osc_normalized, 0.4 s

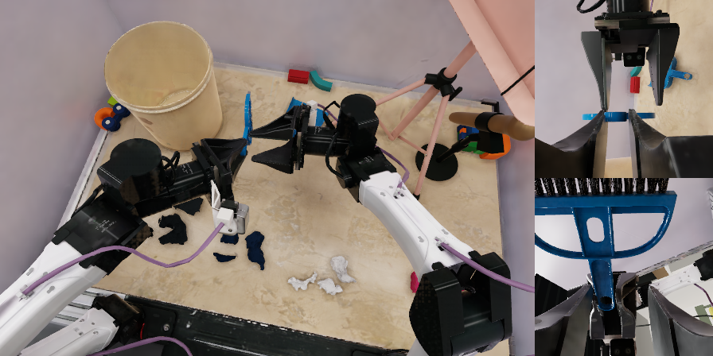R 380 73 255, -3 99 -10, -52 -10 -85, 50. L 349 95 288, 57 -77 -26, -49 -7 -87, 18. Camera 147 10 755, 32 6 -94, 19 -98 0

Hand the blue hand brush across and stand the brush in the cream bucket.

[-0.046, -0.238, -0.016, -0.064, -0.114, -0.121, -0.11, 0.015, 0.037, 0.053, -0.005, 0.010, 0.019, 1.00]
